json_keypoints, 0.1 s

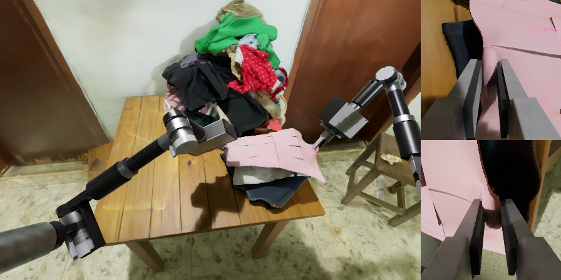R 614 -383 130, -33 54 -78, 3 -81 -58, 10. L 607 -49 131, 40 -45 -80, 4 -86 51, 9. Base. Head 0 47. Camera 143 0 672, 68 0 -73, 0 -100 0
{"right": {"points": [653.4, -448.2, 223.5, 613.6, -371.3, 139.1, 614.5, -395.5, 121.8]}, "left": {"points": [559.6, 5.4, 227.2, 608.0, -61.0, 138.6, 606.8, -36.4, 124.1]}, "base": [0.0, 0.0, 0.000], "head": [0.000, 0.819]}

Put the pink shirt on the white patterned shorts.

{"right": {"points": [653.7, -446.5, 224.9, 613.5, -373.2, 138.2, 614.2, -389.4, 126.5]}, "left": {"points": [559.7, 5.4, 227.2, 607.9, -57.3, 136.4, 607.0, -40.1, 126.3]}, "head": [0.000, 0.817]}
